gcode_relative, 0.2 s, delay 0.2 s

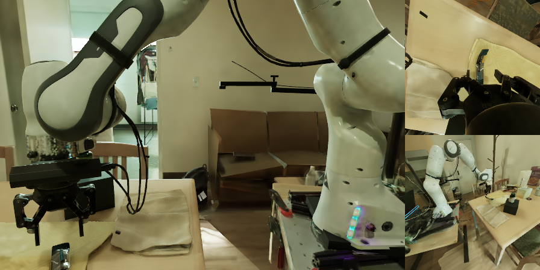R 608 183 107, -2 6 -100, 80 59 2, 73. Camera 249 616 434, 15 -96 -22, -99 -16 2

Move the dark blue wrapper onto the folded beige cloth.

G91 G1 X0.1 Y-0.5 Z0.3 A0.0 B0.1 C0.2 S73.3
